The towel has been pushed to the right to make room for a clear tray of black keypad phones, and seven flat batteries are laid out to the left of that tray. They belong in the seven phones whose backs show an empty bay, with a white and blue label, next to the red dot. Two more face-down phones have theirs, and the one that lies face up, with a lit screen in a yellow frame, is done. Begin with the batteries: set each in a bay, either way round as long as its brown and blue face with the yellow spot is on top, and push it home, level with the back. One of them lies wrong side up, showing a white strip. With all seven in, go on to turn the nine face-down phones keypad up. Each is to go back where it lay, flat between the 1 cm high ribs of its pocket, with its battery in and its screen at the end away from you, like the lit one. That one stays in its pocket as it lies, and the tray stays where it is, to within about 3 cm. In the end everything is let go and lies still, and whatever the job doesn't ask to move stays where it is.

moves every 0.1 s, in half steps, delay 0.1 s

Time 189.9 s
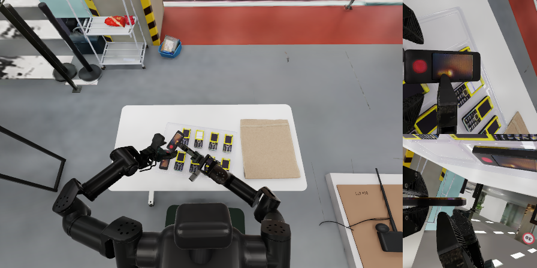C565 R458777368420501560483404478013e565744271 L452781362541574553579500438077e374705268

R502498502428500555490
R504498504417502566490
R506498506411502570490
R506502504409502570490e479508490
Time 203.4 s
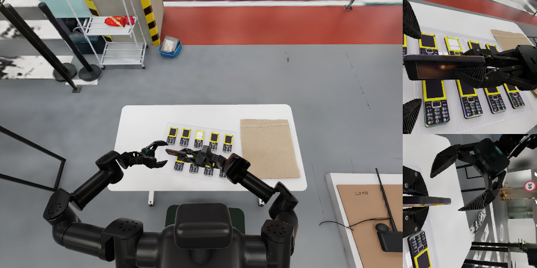C565 R460774349408526529527486595013e582737273 L450778352567566535489556418088e369701260

R500502496605470466490
R502502498605468466490
R504500502605468466490e500482524
R504500502605470466490e503482520
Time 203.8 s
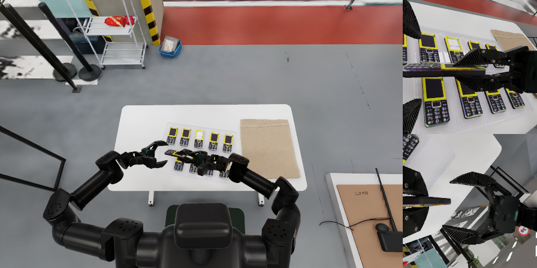C565 R460775348408527528494418556013e583732278 L450778352567566535489556418088e369701260

R502496504604472470490
R500494502605468468490
R500496498593472469490
R500494500582476474490
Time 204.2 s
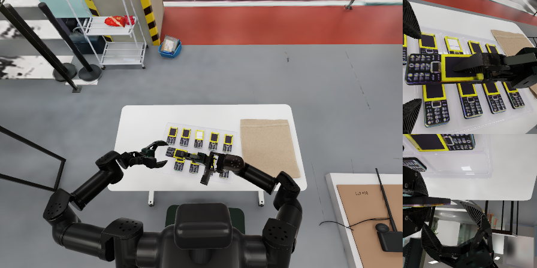C565 R460775349408527529467408481013e585728282 L450778352567566535489556418088e369701260

R498496498555484484490
R498496498533490490490
R500496498516494495490
R500496502
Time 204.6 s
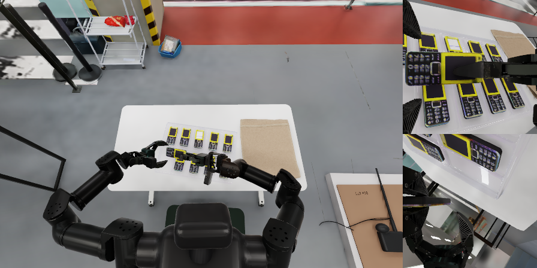C565 R460775348408527529462421452013e586726283 L450778352567566535489556418088e369701260

R502496502
hold
hold
L502506504500500500490
L502510506500498500490
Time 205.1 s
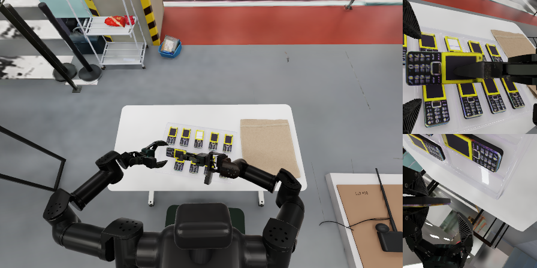C565 R460775349408527529462421452013e586726283 L450778352567566535489556418087e370701260

L502508506500498498492
L500506504
L500504502498500500469
L502502502500500500469
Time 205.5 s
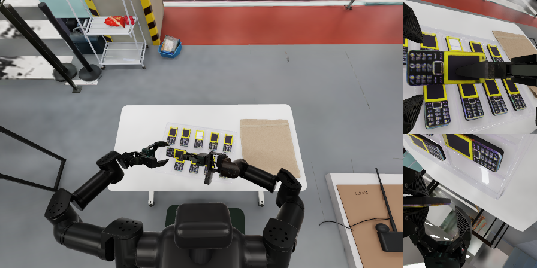C565 R460774349408527528462421452013e586726283 L450779353567565535490555417073e370702260

L502500502500500500476
L502500500500500500491
L502500500500502500493
L500500500500502500493
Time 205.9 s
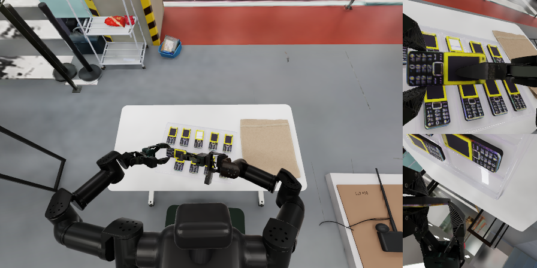C565 R460775349408527528462421452013e586726283 L450779353567565536490555417055e370702260

R500498502500500500530 L500500500500500500493
R500498502500500500530
R518496495500500500525
R537496487498500500510
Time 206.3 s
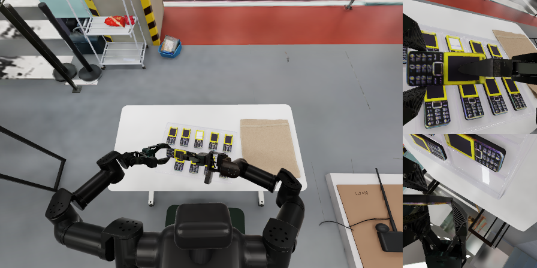C565 R461773349408526528463421451039e589725282 L450780353567565535490555417055e370702260

R578496482 L498500498
R606494476 L494502496
R628500479500504498540 L489506491492484499490
R632500480500508498540 L483508487484468499490
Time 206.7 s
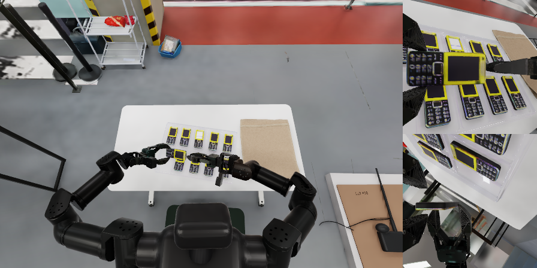C565 R481771345408526530462421452050e601719274 L448780353565566538495553416055e369701259

R634508482498516500540 L484510477476452496504
R635510486498522500527 L482514475470440496500
R636516484498526498515 L482520469466432496490
R635516488498530498507 L482520473464424493490
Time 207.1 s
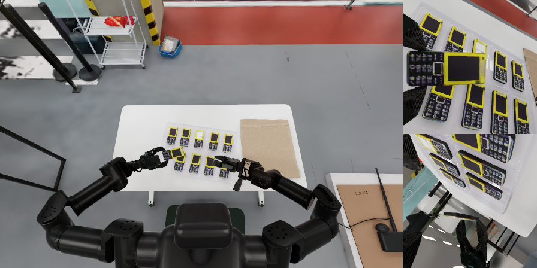C565 R510772344414526543455421457093e615711260 L443784349547574549536534413055e368698257

R633520488496532500500e538466423 L484528473462422493504
R633522488496532500500e531466430 L487532479464422493500
R629524489498532500500 L491536487466424494490
R625524491498528500500 L488544493466426494490
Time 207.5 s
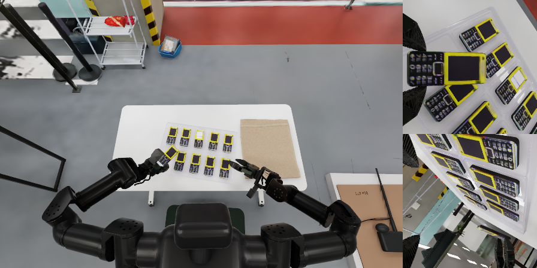C565 R538774343426525563447421469095e622703247 L438792343521586547582511444055e371704261

R591522491496522500500 L494546496470436494504
R565522493496518498500 L496546496474444496500
R529514492498508498500 L498540498482464497490
R509510493 L500536498490482497490
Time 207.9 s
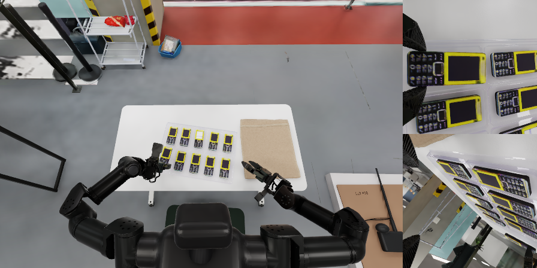C565 R552776342434526571443421476095e624699243 L437801342507593535598501479055e377714266

R502506496 L498530498496492500504
R502506496 L502528494
R502506496 L502520496498498500490
R500506496 L500514498
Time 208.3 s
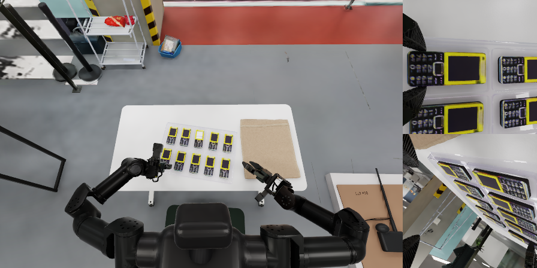C565 R552776342434526571443421476095e624699243 L436806342505594534599500483055e379717267

R500504496 L500508498500500500504
L500506498
L502504498500500498514
L500502498500500498508
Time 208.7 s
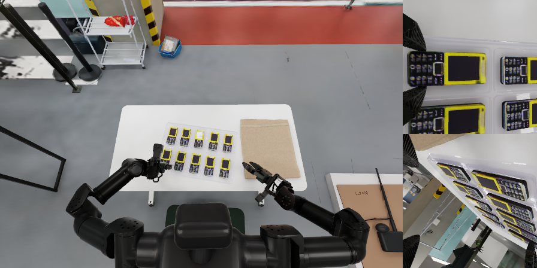C565 R552777342435526571443421477095e624699242 L437807342506594534599500483057e379717267

L498502498500500500506
hold
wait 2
L496484500
L496468500
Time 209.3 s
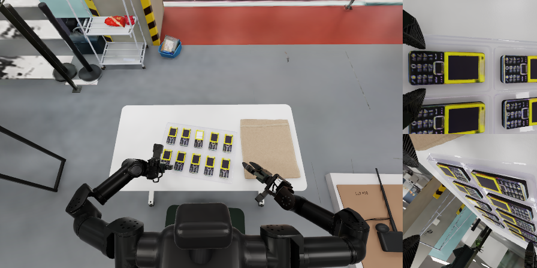C565 R552777342435526571443421477095e624699242 L436806341506594534599500483063e379716267

L494434506
L491406509500500500500
L461390519502494500532
L440388526504492498532
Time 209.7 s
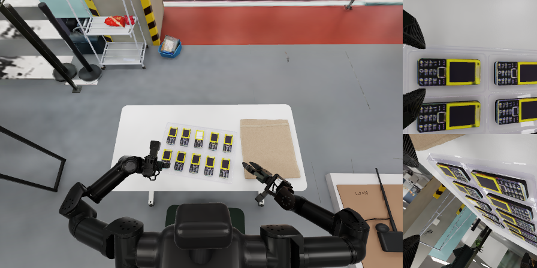C565 R552777342435526571443421477095e624699242 L433791341505595532599499485070e375709266

L416418530504490500524
L410446530504488500510
L428474519500488500500
L451488514500492500500
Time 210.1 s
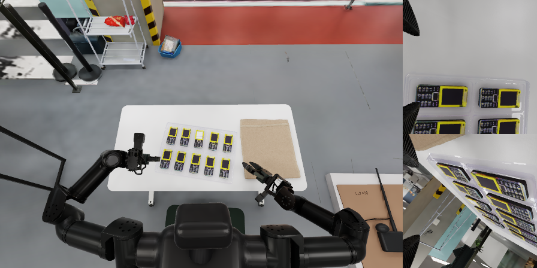C565 R552777342435526571443421477095e624699242 L416779346502594534600500493095e370700263

L481496507
L494496504
L504496502
L504496502
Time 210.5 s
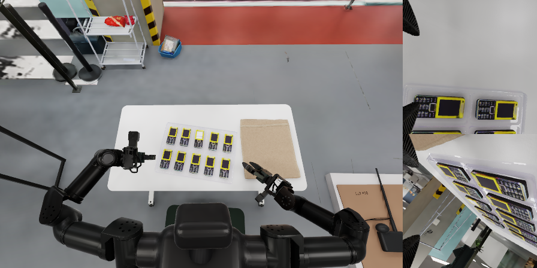C565 R552777342435526571443421477095e624699242 L413779347502594534600500494095e370699262

L504496502
hold
hold
hold
hold
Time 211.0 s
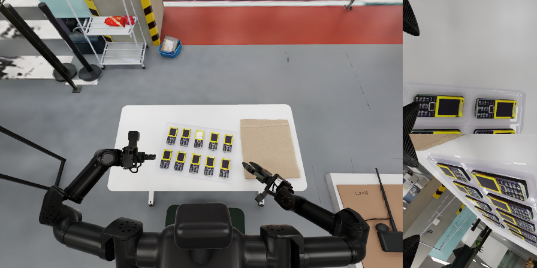C565 R552777342435526571443421477095e624699242 L413778347502594534600500494095e370699262

hold
hold
hold
hold
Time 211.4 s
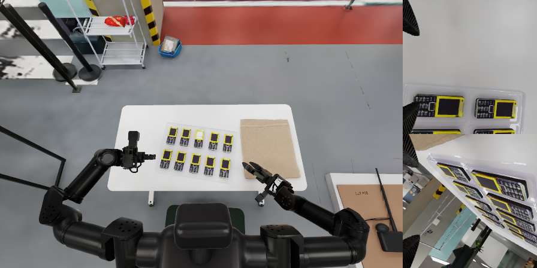C565 R552777342435526571443421477095e624699242 L413778347502594534600500494095e370699262

hold
hold
hold
hold
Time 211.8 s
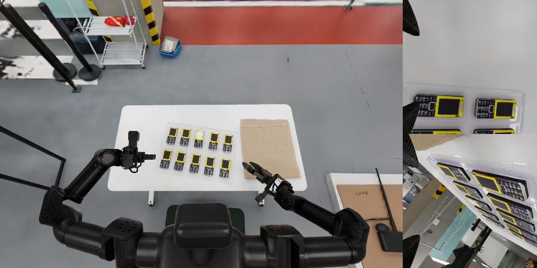C565 R552777342435526571443421477095e624699242 L414778347502594534600500494095e370699262

done
